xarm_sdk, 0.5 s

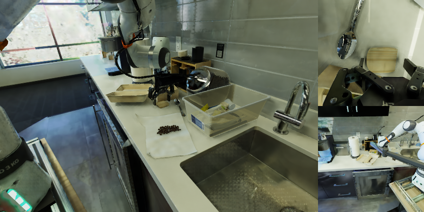R 648 149 14, -2 3 -100, -97 25 2, 89. Camera 82 -434 418, 61 65 -46, 71 -70 -5
arm.set_servo_cartesian([648.1, 148.9, 13.8, 178.7, 1.6, -104.4])
arm.set_gripper_position(850)

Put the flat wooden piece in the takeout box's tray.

arm.set_servo_cartesian([652.2, 150.0, 6.0, 180.0, 1.5, -105.0])
arm.set_gripper_position(463)
